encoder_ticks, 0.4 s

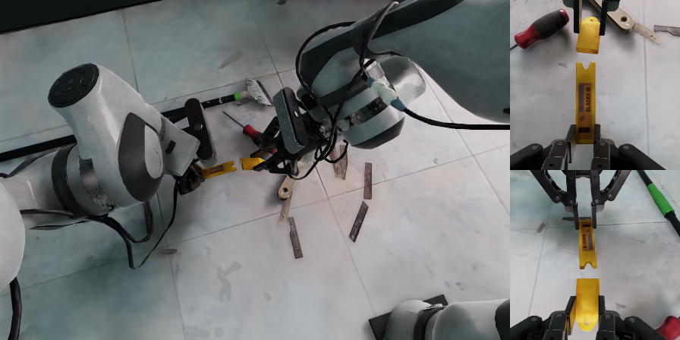R joints -26 10 36 -146 75 140 -142, 435 -90 95, 7 73 -68, 100 -9 1, 27. L joints -30 6 2 -140 -26 150 85, 438 46 106, -1 -26 -97, -100 0 1, 23. Camera 148 -5 755, 38 -10 -92, -28 -96 -1
1756,2160,2459,392,2905,3638,434,27,1710,2112,2073,451,1750,3754,3010,23

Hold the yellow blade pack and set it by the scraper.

1766,2161,2462,392,2914,3643,437,0,1710,2110,2073,449,1750,3754,3010,13
